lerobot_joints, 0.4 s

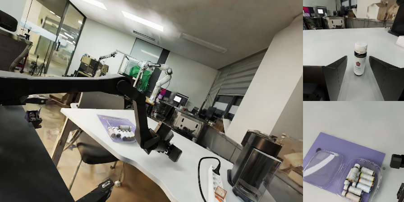R joints -21 159 100 45 -16 -4, 645 -195 46, 97 -7 -22, -7 -100 0, 44. Camera -10 -404 305, 83 55 -9, 54 -75 39
{"j1.pos": -20.9, "j2.pos": 158.6, "j3.pos": 100.2, "j4.pos": 45.2, "j5.pos": -16.3, "j6.pos": -4.0, "grip.pos": 52}

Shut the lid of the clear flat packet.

{"j1.pos": -21.8, "j2.pos": 152.7, "j3.pos": 91.4, "j4.pos": 48.5, "j5.pos": -16.8, "j6.pos": -4.0, "grip.pos": 52}
